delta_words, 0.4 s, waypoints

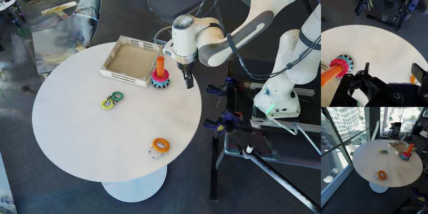R 119 906 746, 12 99 9, 19 6 -98, 88. Camera 1166, 0 83 55, 100 0 0

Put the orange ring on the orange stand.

R left 79 down 80 near 128 tipnear 7 ccw 18 tipleft 3
